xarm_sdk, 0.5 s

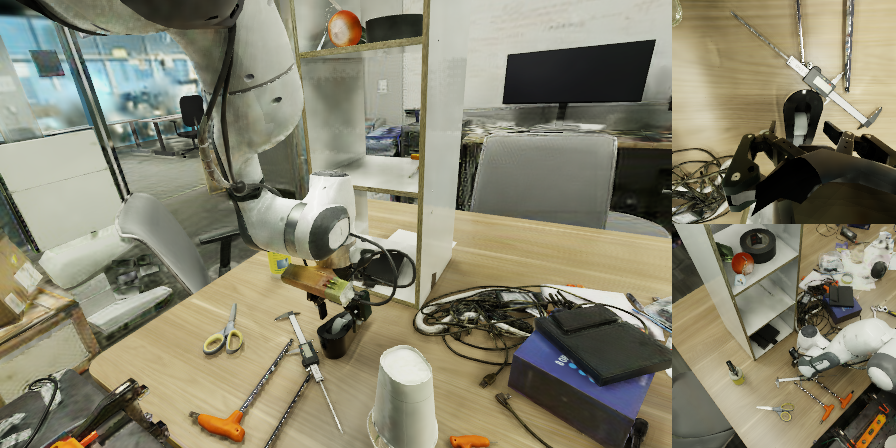R 581 17 58, -2 0 -100, -2 100 0, 79. Camera 118 -332 563, 74 54 -41, 56 -83 -7
arm.set_servo_cartesian([580.7, 16.7, 57.7, -179.8, -1.3, -179.0])
arm.set_gripper_position(846)

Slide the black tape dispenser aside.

arm.set_servo_cartesian([592.9, 17.6, 37.5, -179.8, 0.3, -179.1])
arm.set_gripper_position(422)
